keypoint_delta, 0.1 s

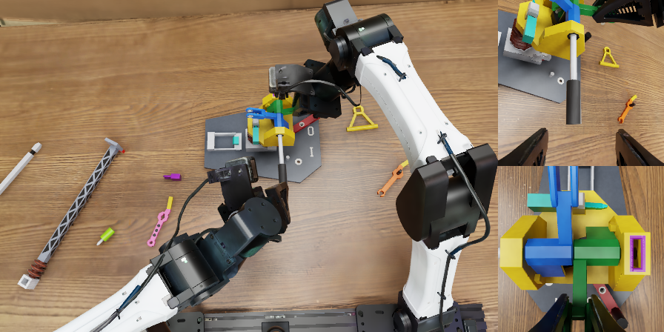R 69 736 370, -44 90 -1, -2 1 100, 15. L 12 697 194, 37 60 70, 85 -53 0, 47. Camera 900, -3 94 33, 100 4 0

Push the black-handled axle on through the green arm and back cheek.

R500500500500500515500500485 L501515508499501502489502501
